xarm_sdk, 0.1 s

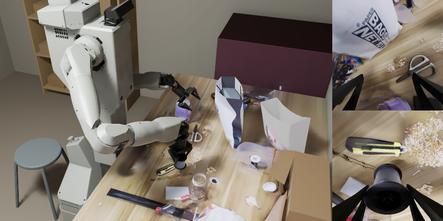R 489 -134 100, 0 0 -100, 52 85 0, 67. L 452 257 193, 79 3 -62, -30 -85 -43, 90. Camera 884 -1454 1347, -28 78 -56, 94 34 0
right.set_servo_cartesian([488.6, -133.9, 99.9, 179.9, 0.0, 148.4])
right.set_gripper_position(637)
left.set_servo_cartesian([451.9, 256.9, 193.0, -145.4, -41.5, -43.8])
left.set_gripper_position(846)

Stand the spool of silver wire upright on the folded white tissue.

right.set_servo_cartesian([485.0, -172.1, 97.3, 180.1, -0.3, 152.3])
right.set_gripper_position(536)
left.set_servo_cartesian([449.9, 257.0, 192.1, -145.4, -41.5, -43.8])
left.set_gripper_position(844)
